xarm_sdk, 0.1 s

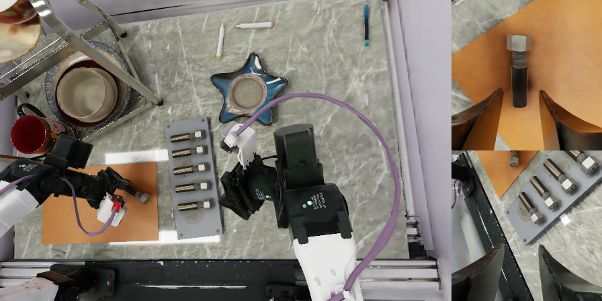R 274 -123 181, 5 85 -53, 70 -41 -58, 43. L 255 182 44, -24 -48 -84, -90 44 0, 45. Camera 304 -194 707, 10 15 -98, 3 -99 -14
right.set_servo_cartesian([273.6, -123.0, 181.0, -132.2, -37.8, 25.9])
right.set_gripper_position(419)
left.set_servo_cartesian([254.8, 182.1, 43.7, 179.7, -32.8, -115.9])
left.set_gripper_position(430)

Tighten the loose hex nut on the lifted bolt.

right.set_servo_cartesian([273.5, -123.0, 181.2, -132.2, -37.8, 25.9])
right.set_gripper_position(423)
left.set_servo_cartesian([256.6, 183.2, 30.5, 180.0, -32.1, -116.1])
left.set_gripper_position(434)
